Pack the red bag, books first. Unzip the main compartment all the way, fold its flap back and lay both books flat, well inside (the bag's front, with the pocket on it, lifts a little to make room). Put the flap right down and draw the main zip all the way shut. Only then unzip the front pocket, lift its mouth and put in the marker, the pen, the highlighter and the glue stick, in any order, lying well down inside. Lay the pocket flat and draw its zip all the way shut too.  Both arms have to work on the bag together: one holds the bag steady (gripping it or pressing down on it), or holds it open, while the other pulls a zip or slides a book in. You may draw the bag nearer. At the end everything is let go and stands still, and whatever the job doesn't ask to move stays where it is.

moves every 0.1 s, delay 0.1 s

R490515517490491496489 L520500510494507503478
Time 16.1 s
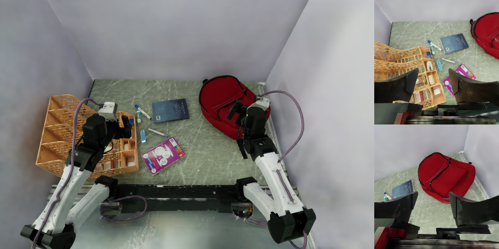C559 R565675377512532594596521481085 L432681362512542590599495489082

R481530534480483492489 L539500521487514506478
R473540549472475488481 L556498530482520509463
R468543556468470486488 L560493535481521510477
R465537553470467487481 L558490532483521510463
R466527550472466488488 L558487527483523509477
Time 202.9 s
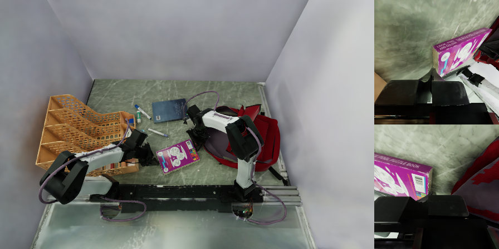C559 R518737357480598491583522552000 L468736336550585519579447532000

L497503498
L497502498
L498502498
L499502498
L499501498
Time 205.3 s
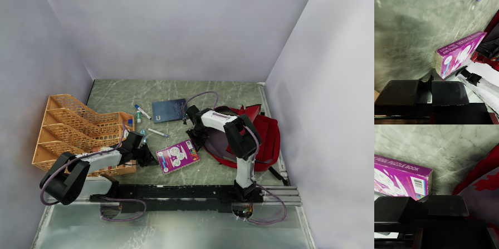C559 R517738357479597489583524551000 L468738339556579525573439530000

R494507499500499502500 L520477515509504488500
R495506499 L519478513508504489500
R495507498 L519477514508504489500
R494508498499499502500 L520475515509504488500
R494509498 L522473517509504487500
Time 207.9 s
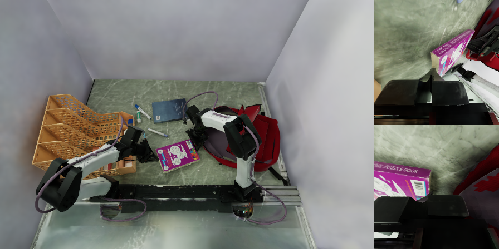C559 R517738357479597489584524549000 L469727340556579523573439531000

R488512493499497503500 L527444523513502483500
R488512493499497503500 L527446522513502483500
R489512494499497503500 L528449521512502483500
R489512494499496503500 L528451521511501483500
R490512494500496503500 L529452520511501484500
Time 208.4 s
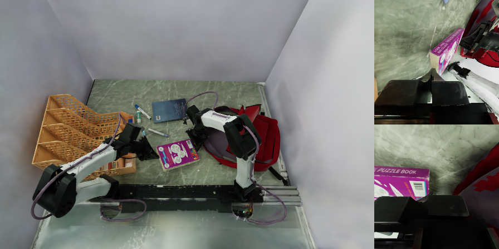C559 R517738357479597489584523549000 L470721340559577524571436531000

R491513494500496502500 L531452520511501484500
R492513494500497502500 L531454520511501484514
R492513495500497501500 L531457521511501484509
R493513494500496501500 L531460522511501484516
R493514494500496502500 L534460524512501483508
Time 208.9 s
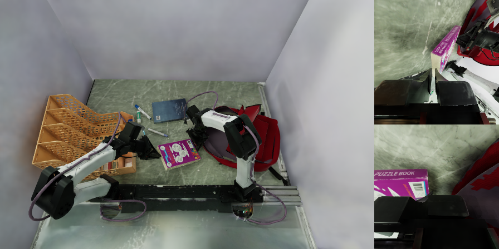C559 R518739358481598490585522549000 L472718339560576523569436534008

R493514494499496502500 L535461525513501482516
R492514493499496502500 L536462528514501482511
R491514492499496503500 L534464529515500483508
R490514491498495503500 L533466532516499484511
R489514490498495503500 L532468534516498485511
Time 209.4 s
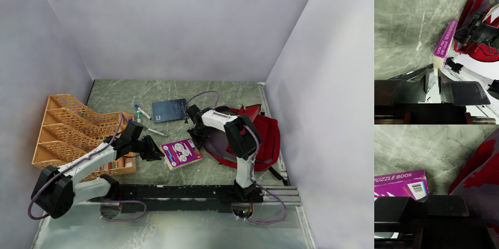C559 R520739359484598492585518549000 L476715338566572519564432535028

R489514490498496504500 L533469535516498486509
R487514489497497505500 L530472535516498487500
R485514487496497506500 L525476534516497490500
R483514487496497506500 L519483531514496493500
R482514486495497507500 L513491526511495497500
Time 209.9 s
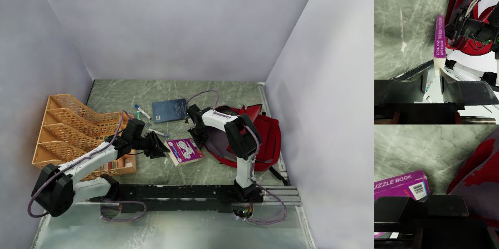C559 R522739360487599493585515550000 L483708341575562522556422529033

R482514486495497507500 L508497523509494499500
R482514486495497507500 L505500521508494501500
R482514486495497507500 L504503520507494502500
R482514486495497507500 L502504519506494503500
R482514486495497507500 L502505518505494503500
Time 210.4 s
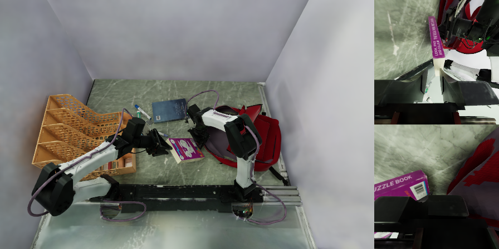C559 R522739360487599493585514550000 L484706342577559524553420526033

R482514486495497507500 L501506518505494503500
R482514486495497507500 L501506518505494503500
R482514486495497507500 L501506518505494504500
R482514486495497507500 L501507517505495504500
R482514486495497507500 L500507516504495504500
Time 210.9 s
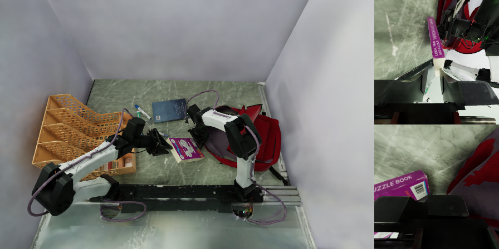C559 R522739360487599493585514550000 L485705342577558524553419526033

R482514486495497507500 L500507517504494504500
R490509492496497508500 L502501508508495497507
R497503498496498509500 L504494499512496490507
R497503498496498509500 L506491500514496484513
R497504497497498508500 L508486503514497480509
R498505497498497504500 L513480510512498483520
R499505497499497502500 L517472513512499485515
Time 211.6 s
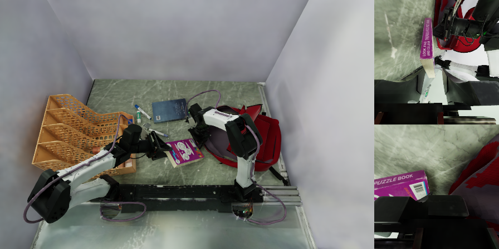C559 R521738360481598490584522550000 L485706341582546533541411522057

R499505496499498502500 L519470512508501494523
R499505497 L519474512503501503514
R500505497 L518480512499500512511
R500505496 L516487512496499518500
R501505496 L509501509496499519500
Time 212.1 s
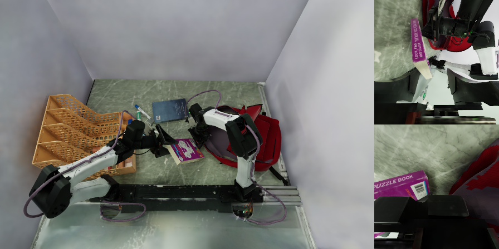C559 R520738360478597490582523552000 L492697344581550531546414521077

R502504496 L502512506495499518500
R502504497 L497517503497499515492
R503504497 L497515502498499512492
R504504498 L499511503500500510484
R504504498 L501507505501500508489
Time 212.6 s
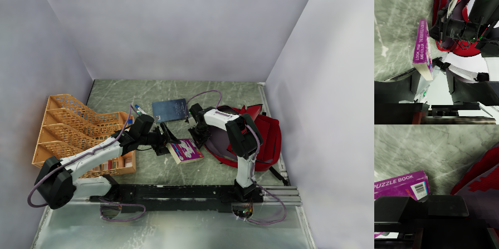C559 R520738360477597490582525551000 L491702344572564527558423528067

R504504498 L501506505502500507481
R504504498 L499505505502501507487
R504504498 L498505504503501505478
R504504498 L498504504504501503485
R504504498 L500502504505501502490
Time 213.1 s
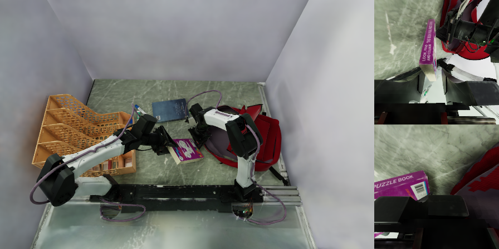C559 R520738360477597490582525551000 L490705343567570525563429530035

R504504498 L501501504505501501500
R504504498 L501501504504501501500
R504504498 L501501504504501501500
R504504498 L501501504504501501500
R504504498 L501501504504501501500
R504504498 L501501504504501501500
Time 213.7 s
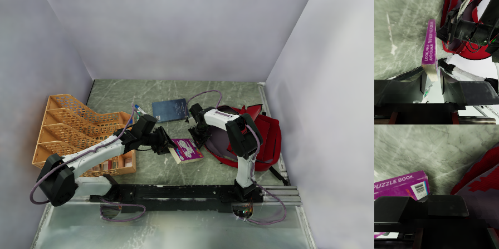C559 R520738360477597490582525551000 L489705343567570525564429528035

R504504498 L501500503503500500500
R504504498 L502500503
R504504498 L502500503
R504504498 L502500502
R504504498
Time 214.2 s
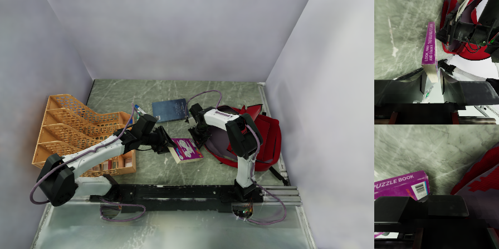C559 R520738360477597490582525551000 L490705345567569528564428527035

R504504498
R504504498 L500502499
R504504498 L500502499
R504504498 L500502499
R504504498 L500501499
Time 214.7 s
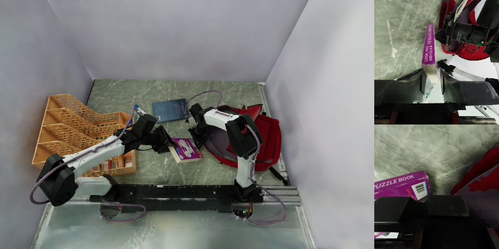C559 R520738360477597490582525551000 L490705345567569528564427526035

R504504498
R504504498
R504504498
R504504498
R504504498
R504504498
R504504498 L499500499499500500465
R504504498 L499500499499500500465
R504504498 L500500499500500500474
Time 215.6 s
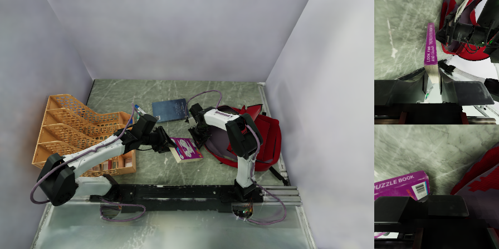C559 R520738360477597490582525551000 L490705345567569528563428528026

R504504498 L500500498500501500474
R504504498 L500500498500501500474
R504504498 L500500499
R504504498
R504504498
R504504498
R504504498
R504504498
R504504498
R504504498
R505490498 L493493496
R507476499 L487486493
R509463500 L481478490500501501490
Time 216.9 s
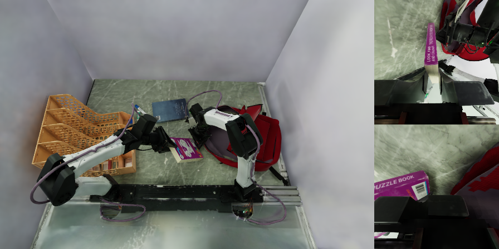C559 R520738360477597489582525551000 L489705344566570527564428528026

R510450503 L477470488500502501490
R512426509504499500500 L476460489500502503490
R516407513506500501500 L478450491499502505490
R523394512508500502500 L481442492499502505490
R528389507508500502500 L480441492499502506490
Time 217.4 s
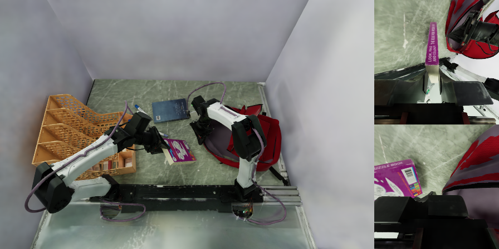C559 R523715365475596493582525552000 L481694341560576524570436530025

R533391499508499501500 L480450495498501508490
R535394494507499501500 L481460497496501510490
R542408478509502502500 L488471510498506505490
R548420463511505503500 L494477520500511499490
R557439439513509503500 L503482533503515492490
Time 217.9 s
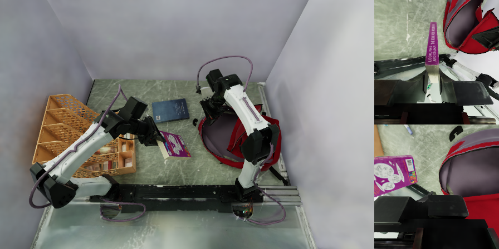C559 R535682365469595507582523552000 L476683345554582520577443529025

R561450426515512504500 L514481539506520487490
R565465423518513504500 L524478543508524482490
R566473431521512504500 L529474546510525479490
R564484453526498495500 L530470549511525477490
R561492470529483485500 L530468549512525477490
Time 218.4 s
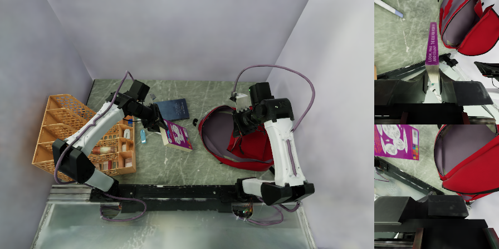C559 R560669340469586540590513543000 L483685364564576508575435513025

R559498484529470473500 L529468548511526477490
R561501493528464466500 L527469546510526477490
R543500497520470472500 L525470543510526476490
R521498498513476481500 L522471538509525476490
R503497499507481489500 L514472518506520480490
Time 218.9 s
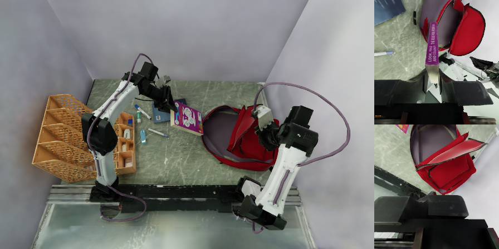C559 R578670337481581555577477560000 L492684386576565500564424488025

R497497497503489494500 L506471501503514484490
R497498495501494497500 L500471485499509487490
R497499494 L499468483498506488490
R498499494 L500468487499505489490
R498499494 L499469488499504489490
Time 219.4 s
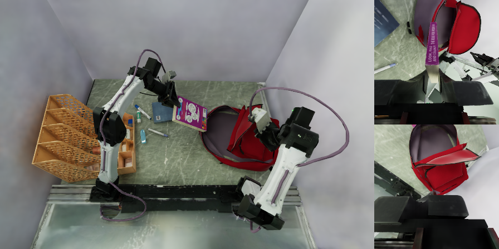C559 R578670338479581555568472568000 L494684389580560494558421480025

R498498496 L499471489499504490490
R499498497 L500473491500503491490
L501476492501502493490
R501498500 L503481493501502494490
R501498501 L503487494501501496490
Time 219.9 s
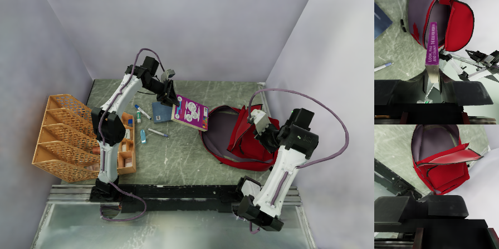C559 R577670336478581554568473568000 L494678387584554492551417480025

R501498501 L502494497
R501498501 L502501500
R501498501 L501506502
R501498501 L501507502
R501498501 L501507502
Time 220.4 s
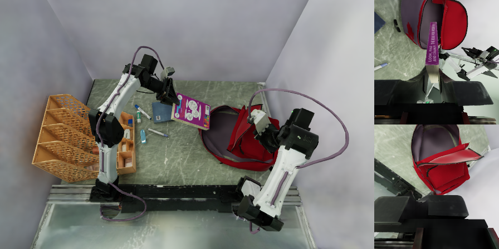C559 R577670336478581554568473568000 L494675386585552492549416479025

R501498501 L501507502
R501498501 L501507502
R501499501 L501507502
L500507501
L500506501
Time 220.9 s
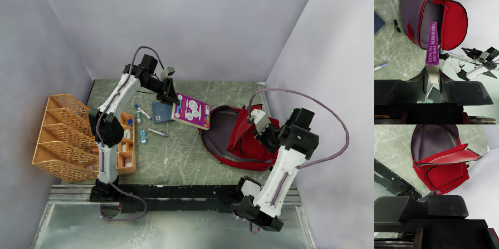C559 R577670336478581554568473568000 L494676386585552492549415479025

L500505501
L500503501
L500503501
L500503501
L511513501499501503490
L521524501499501504490
L522527503499501505490
L529535503498501506490
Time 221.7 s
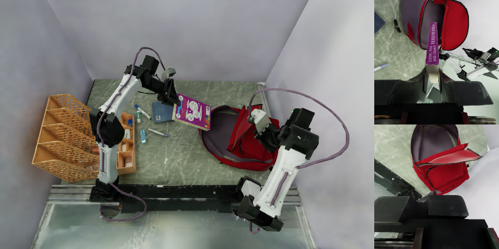C559 R577670336479581555568472568000 L499679385584553490550416478025

L530540505497501507490
L525537507498500506490
L526537507499500505490
L528535506
L523527505
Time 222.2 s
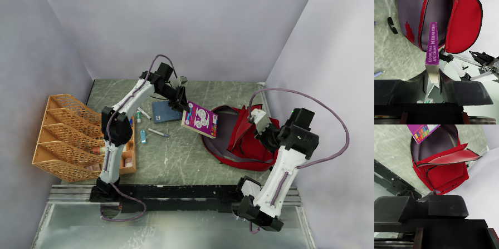C559 R577669337479581555568472568000 L509690384581557486554418479025

L526531502500500500490
L530534501500501499490
L525529503
L527530503500501498490
L530528502500501496490
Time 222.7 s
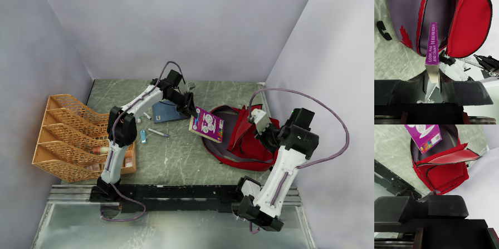C559 R578670337479581555568472567000 L518699382581556483552417478025

L535529500500502494490
L538530499499502492490
L541528496499503491490
L542524495499503490490
L544516495499503489490
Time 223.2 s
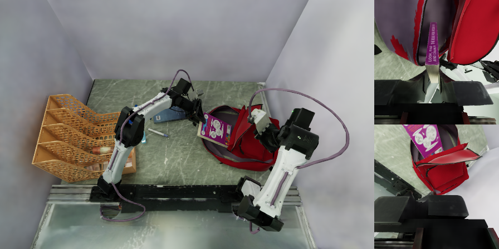C559 R578670337479581555568472567000 L531710380584552481548415478025

L545510495499502488490
L546507495499501487490
L547505495499501487490
L545506497500500489490
L542507498500500490490
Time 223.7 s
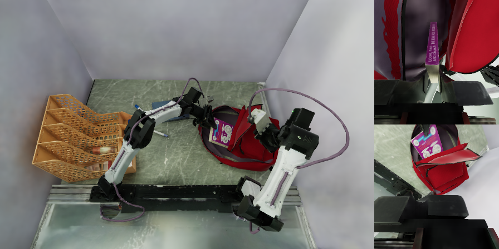C559 R578670337479581555568472567000 L545715375587543478540410482025

L540507500502500491490
L536507503503499492490
L529505505504498494490
L524506506504498495490
L521506507504497496490
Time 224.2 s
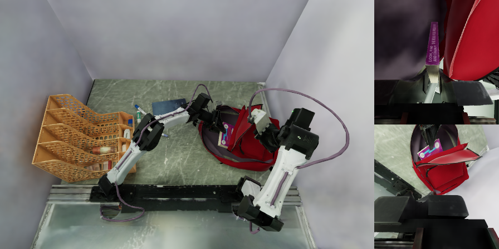C559 R578670337479581555568472567000 L555718372589537475534407483025

L521506507505497496490
L517506508505497497490
L516506508506497497490
L515506508506496497490
L515507508506496496490
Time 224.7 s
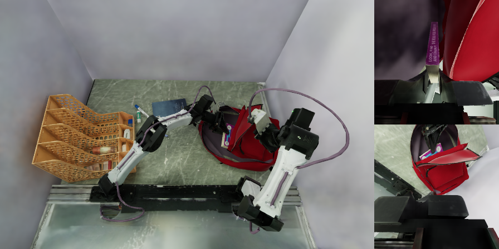C559 R578670337479581555568472567000 L559719372590535475532406484025

L516508508506496496490
L517509508507496495490
L515508508506496496490
L512507509506496497490
L510506509506496498490
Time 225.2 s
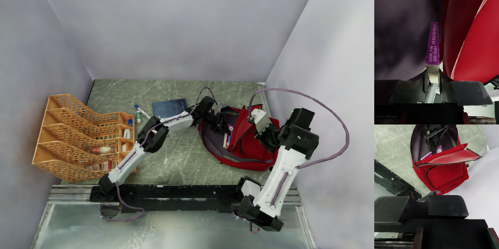C559 R578670337479581555568472567000 L562720371591532475528406483025

L509505510506496499490
L509505510506496499490
L509505510506496499490
L507505509505496499490
L504505508505496500490
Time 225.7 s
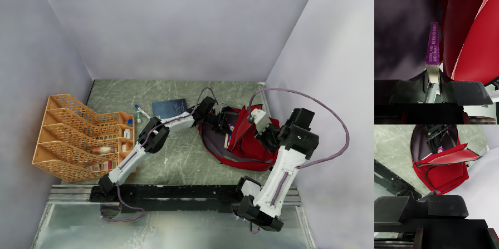C559 R578670337479581555568472567000 L564721371592531476527406481025

L502505508504496500490
L501505506502497500490
L500505505
L499505503
L498505501
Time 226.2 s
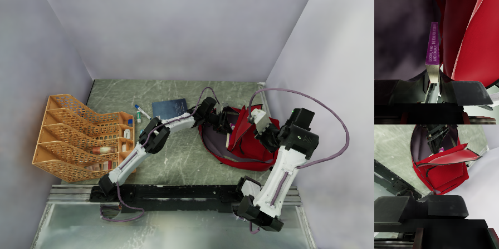C559 R578670337479581555568472567000 L565720372593530478526406478025

L498506501
L498506500
L498505500
L498505500
L498505500
L498505500
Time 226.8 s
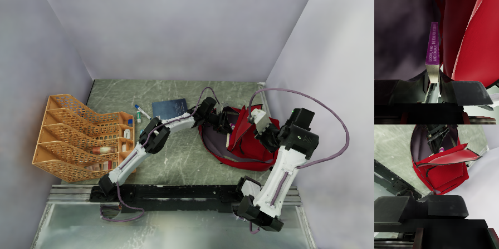C559 R578670337479581555568472567000 L565720372593530478526406478025

L498505500
L498505500
L498505500
L498504500
L498504500
L498504500
L498504500
L498509500505502502514
L498514500510503502500
L496517500515504502522
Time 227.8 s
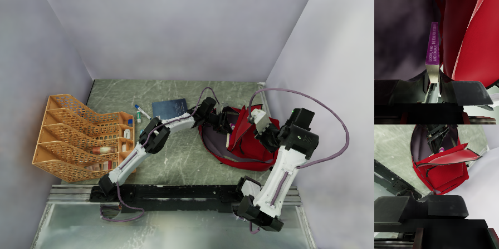C559 R578670336479581555568472567000 L565723373592533481528407476037

L495510498517506500511
L491495498515507501507
L484492499511506506500
L477484501509505508500
L472474502508504508500
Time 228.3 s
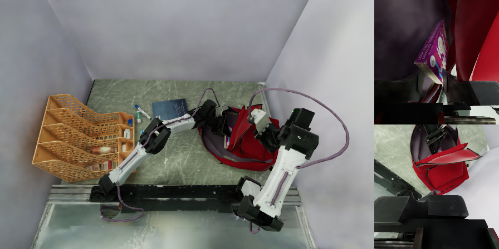C559 R578670336479581555568472567000 L561732373588544483534416458047

L469460505507503508500
L468447507507503507500
L468431508506502504500
L471420506506501501500
L481424505506501497500
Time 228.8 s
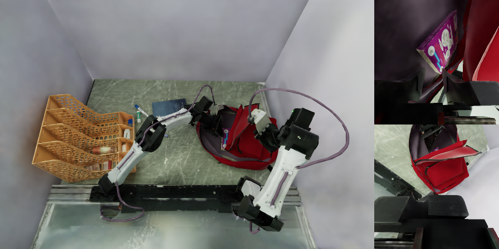C559 R578670336479581555568472567000 L550729374580558483546423456047

L490430506506501493500
L486428506505500492500
L479426503503500494500
L468417503502499494500
L474423501502500493500
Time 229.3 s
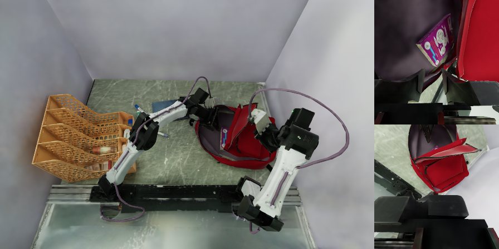C559 R578670336479581555568472567000 L543716379580559487549425456047

L470421501502500493500
L481440495501501493500
L489455490500503494500
L497462488500504494500
L500465487500504493500
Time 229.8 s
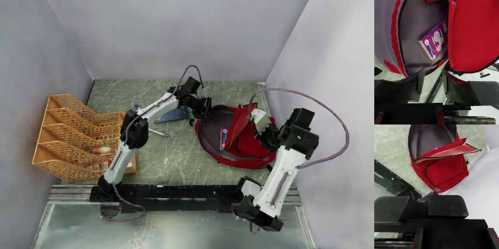C559 R578670336479581555568472567000 L535705382580559492550426456047

L501464488500504493500
L502463489501504492500
L503464490501504492500
L503469492501504493500
L503480494500503495500
